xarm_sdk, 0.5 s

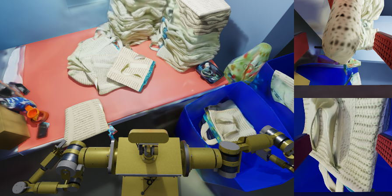R 197 -809 -152, 67 25 -70, -66 -24 -71, 82. L 144 614 15, 85 -51 -11, 10 -4 99, 81. Camera -113 -5 1192, 47 2 -88, 1 -100 -2
right.set_servo_cartesian([196.9, -809.1, -152.3, -134.6, 0.2, -69.9])
right.set_gripper_position(837)
left.set_servo_cartesian([144.5, 613.5, 14.9, 96.1, 0.7, 59.2])
left.set_gripper_position(831)

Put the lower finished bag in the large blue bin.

right.set_gripper_position(850)
left.set_servo_cartesian([157.4, 607.4, 15.9, 96.2, 0.3, 59.7])
left.set_gripper_position(818)
